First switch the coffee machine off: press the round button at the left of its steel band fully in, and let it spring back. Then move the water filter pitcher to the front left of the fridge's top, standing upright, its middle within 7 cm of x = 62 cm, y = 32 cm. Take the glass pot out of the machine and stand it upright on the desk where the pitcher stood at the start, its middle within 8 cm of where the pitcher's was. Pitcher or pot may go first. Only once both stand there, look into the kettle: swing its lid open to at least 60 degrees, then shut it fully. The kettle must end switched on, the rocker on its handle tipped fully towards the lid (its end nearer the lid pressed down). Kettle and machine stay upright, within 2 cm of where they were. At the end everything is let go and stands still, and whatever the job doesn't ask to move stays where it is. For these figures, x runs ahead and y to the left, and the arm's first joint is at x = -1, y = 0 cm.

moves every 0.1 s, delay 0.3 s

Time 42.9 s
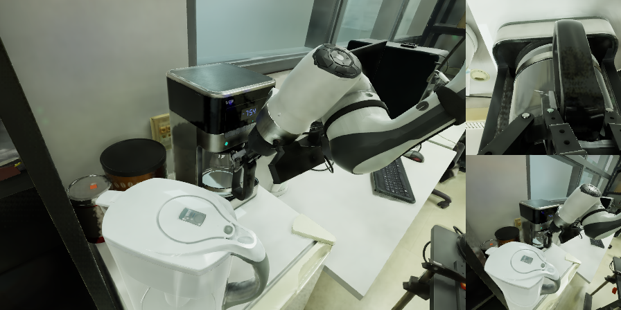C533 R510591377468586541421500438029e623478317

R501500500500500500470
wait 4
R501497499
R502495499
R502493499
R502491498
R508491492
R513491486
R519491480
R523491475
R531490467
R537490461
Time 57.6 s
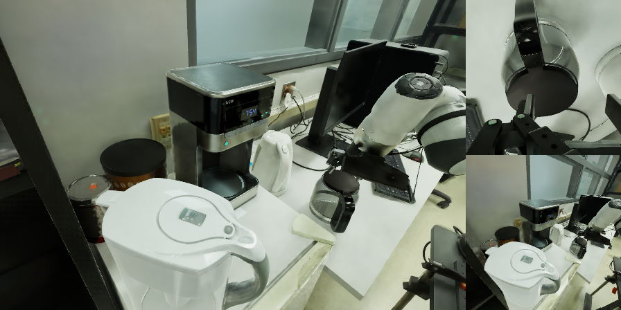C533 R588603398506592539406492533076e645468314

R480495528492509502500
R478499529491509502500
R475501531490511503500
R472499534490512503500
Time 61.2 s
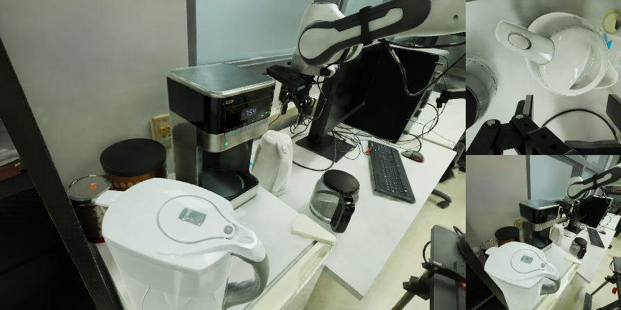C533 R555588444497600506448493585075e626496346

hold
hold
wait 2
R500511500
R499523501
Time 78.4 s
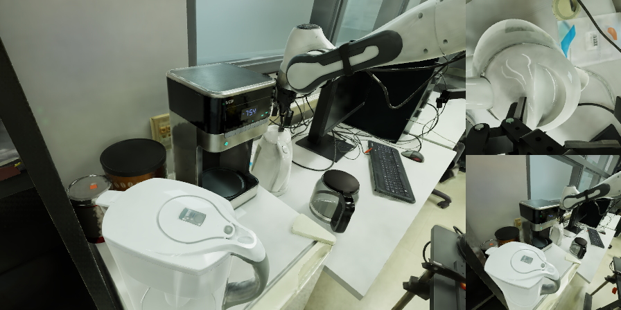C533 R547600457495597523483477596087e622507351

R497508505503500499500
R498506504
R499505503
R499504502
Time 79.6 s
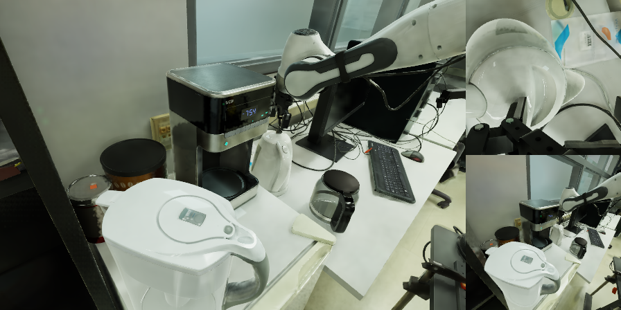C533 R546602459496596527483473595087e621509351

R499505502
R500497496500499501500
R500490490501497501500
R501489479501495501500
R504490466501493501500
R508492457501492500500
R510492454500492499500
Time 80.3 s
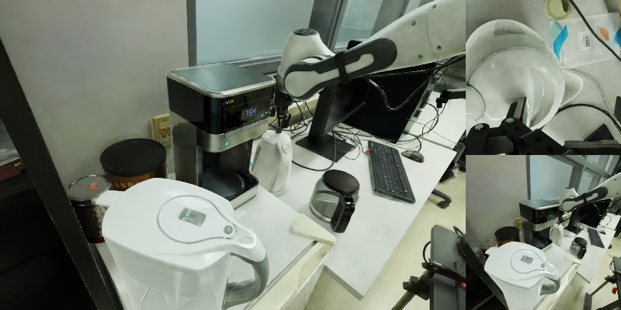C533 R545602459495596528482471594087e621507350

R512492455500492499500
R512489464499494499500
R511488467499495499500
R510487471499495499500
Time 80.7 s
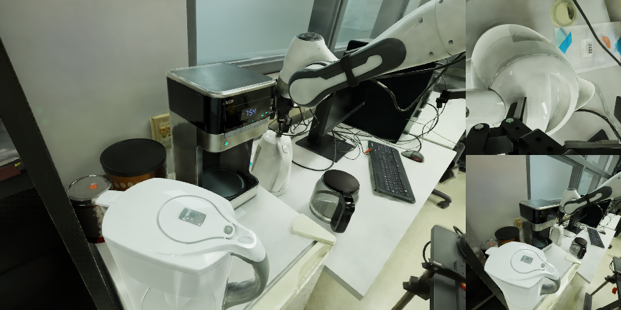C533 R545603452493595530477469592087e622502348

R508487472500495499500
R507488473500495499500
R506488474499496499500
R506488475499496500500
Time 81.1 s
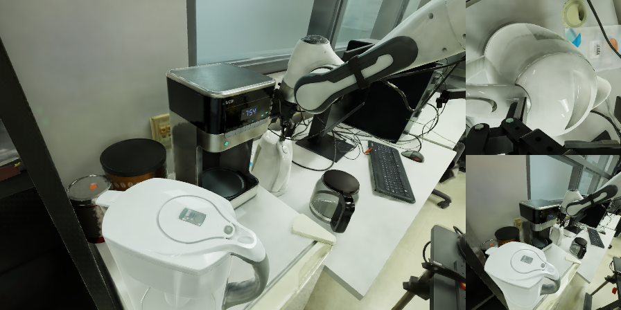C533 R547603447492595530475469592087e623498345

R506488476500496500500
R506488479500496500500
R506488481499497499500
R505487484
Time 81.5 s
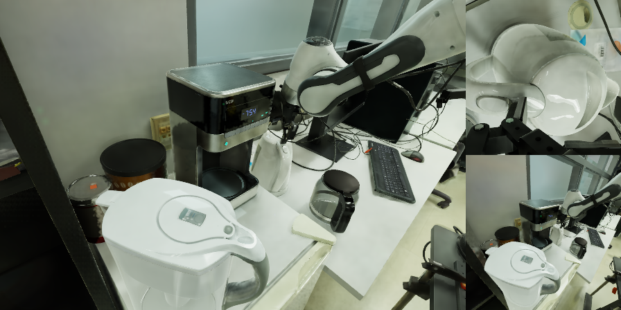C533 R547604444491595530473468591087e624495344

R504487485
R503487486
R503487486
R504488488
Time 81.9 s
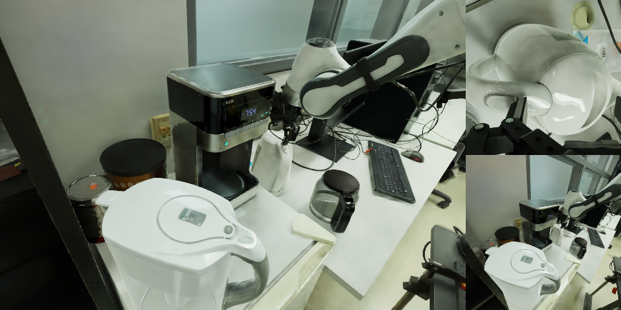C533 R548604443491595531472468591087e625494343

R505491491
R506495495
R505499498
R503502501
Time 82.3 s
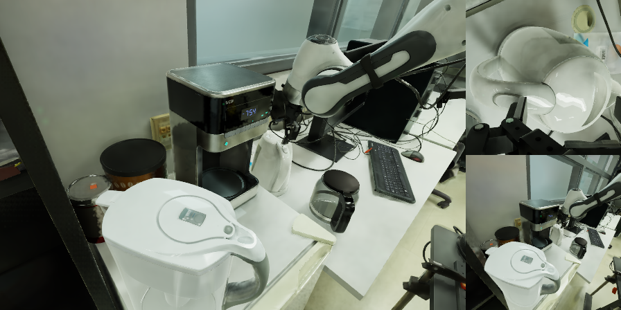C533 R547601440491595530471468590087e626492341

R500503502
R498503502
R497502502
R497502502
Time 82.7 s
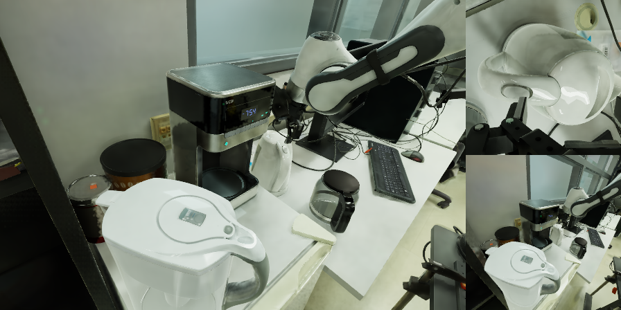C533 R549600439491595529471469591087e627490341

R497502503
R497502503
R497502503
R497501503
R497500503
R497500503
R498500502
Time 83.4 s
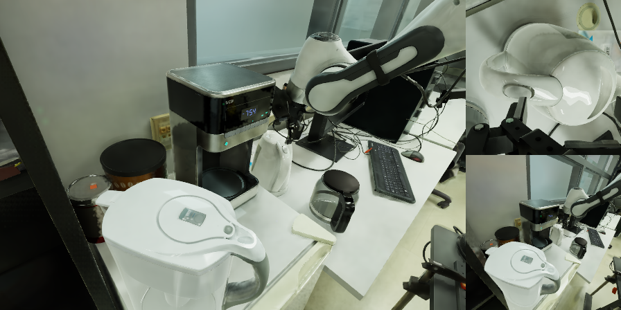C533 R549601438492595529470470591087e627490341

hold
hold
hold
hold
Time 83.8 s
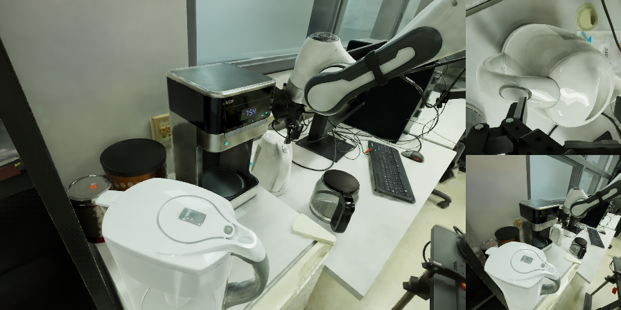C533 R548601439491595529470469590087e626491341

hold
R499504501
R499507503500501501500
R498508504
R498509504
R498509505
R498508506
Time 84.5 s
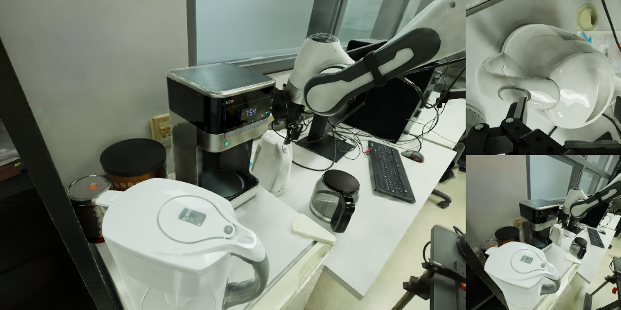C533 R548602439492595529470470591087e626492342

R498508506
R498507506
R498507506
R499506506
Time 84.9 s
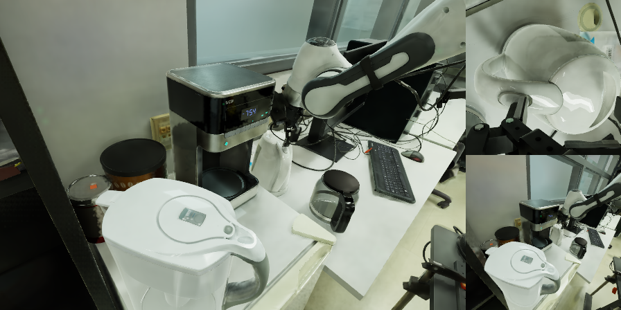C533 R548604440492596528470470591087e625493343

R499506505
R500506504
R500505504
R500505504
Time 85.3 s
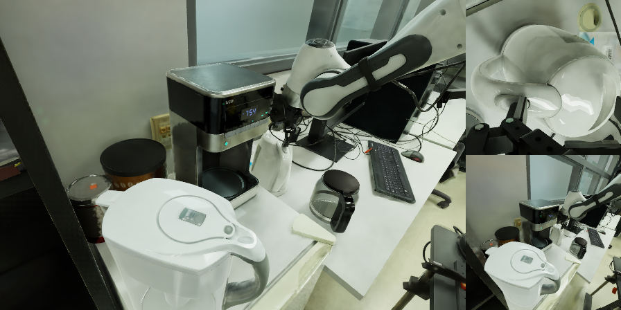C533 R548605440492595529471470591087e625494343

R500505504
R500505503
R500506503
R501506501
R501506501
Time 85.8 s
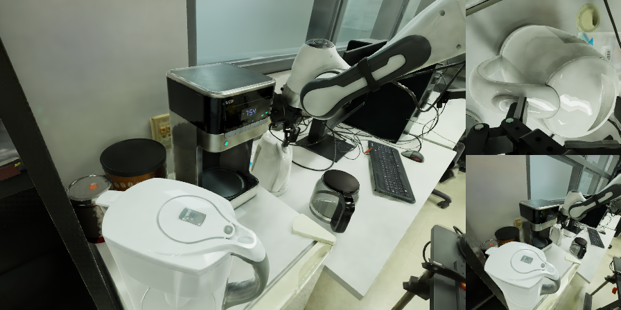C533 R547605441491595529471469591087e625494343

R501506501
R501506501
R501506501
R502496498
R504486495
R510474494
R515462493
R523450493
R530444489
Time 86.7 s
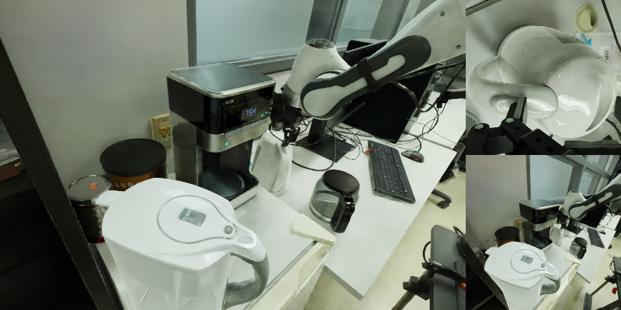C533 R547604441491595530471469591087e626493343

R527456485
R521470481497499498500
R513483479497499498500
R508491479497499498500
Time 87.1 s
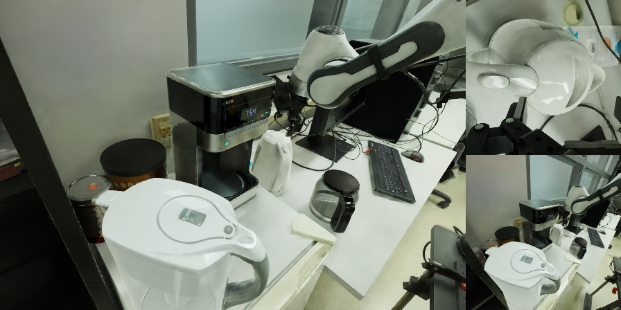C533 R552593445490594533473466590087e629490341

R506493481497499499500
R506492483497499499500
R506490485
R506491490
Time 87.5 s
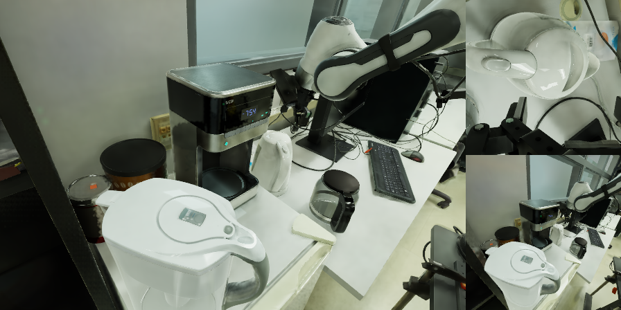C533 R554591443490594532472467590087e631486339

R504494494
R502499498
R500502501
R499503503
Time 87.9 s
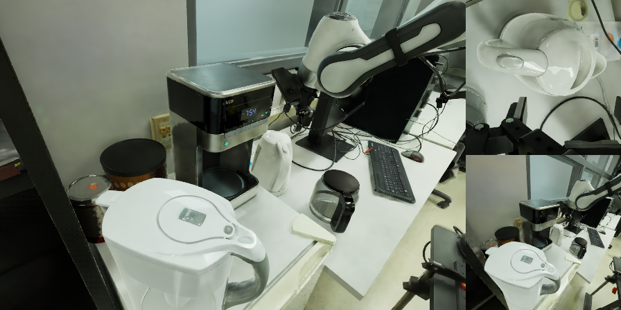C533 R555588440491595530471469591087e632484337

R498503503
R497502503
R497502503
R497502503
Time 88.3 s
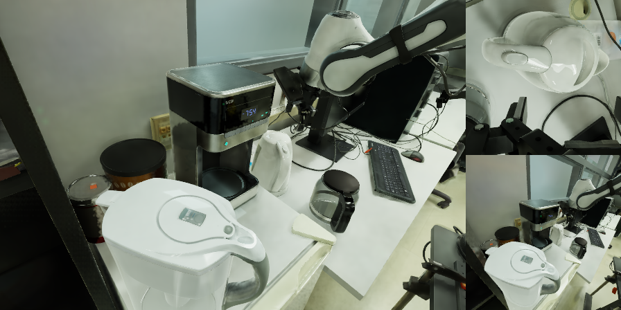C533 R556588439491595529471469591087e633483337

R497502503
R497502504
R497501504
R497500504
R497499504
R498499503
R498499502
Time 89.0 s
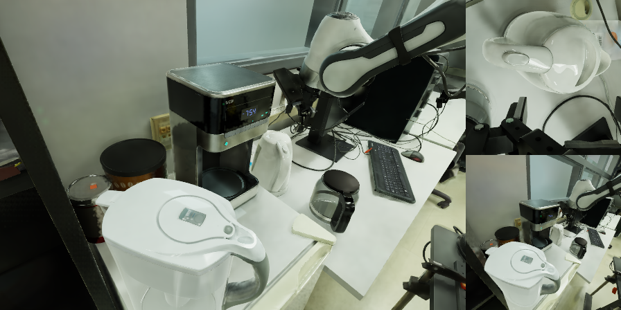C533 R556589439491595529471469591087e633483337

hold
hold
hold
hold
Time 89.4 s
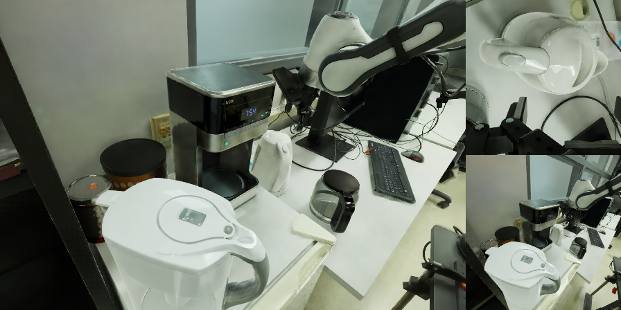C533 R555589440491595530471469591087e633484337

hold
hold
hold
hold
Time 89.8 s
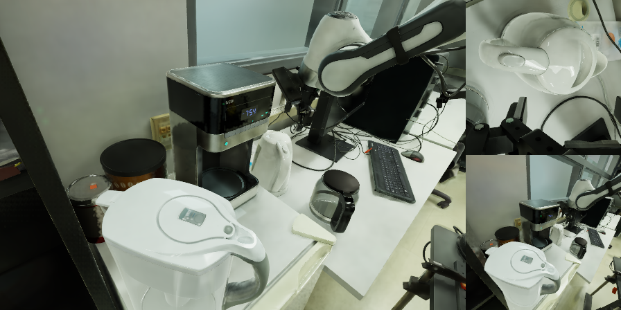C533 R555589440491595530471469591087e633484337

hold
hold
hold
hold
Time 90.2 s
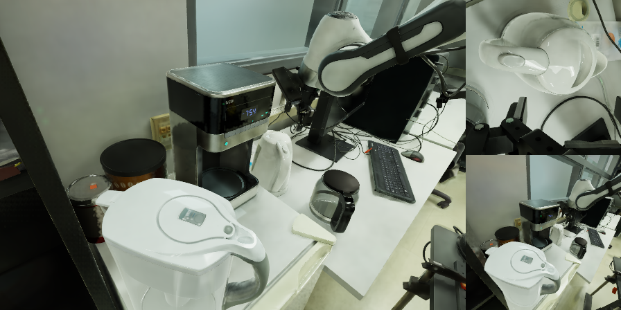C533 R555589440491595530471469591087e633484337

hold
hold
hold
hold
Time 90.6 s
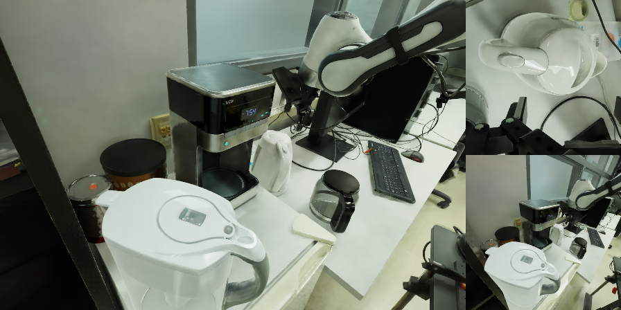C533 R555589440491595530471469591087e633484337

done
